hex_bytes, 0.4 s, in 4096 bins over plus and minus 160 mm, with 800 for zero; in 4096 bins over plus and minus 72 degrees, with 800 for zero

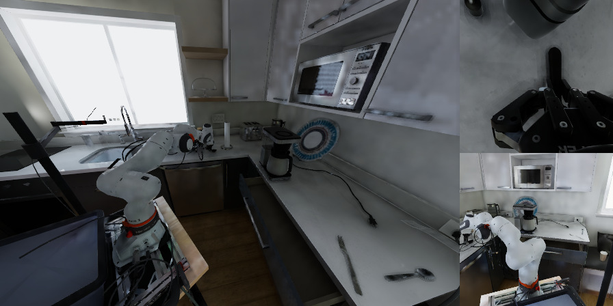R -216 599 1288, -5 89 45, 53 -36 77, 20. Camera 619, 0 45 89, 100 0 0

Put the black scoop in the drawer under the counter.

86D8946878028037F8FED
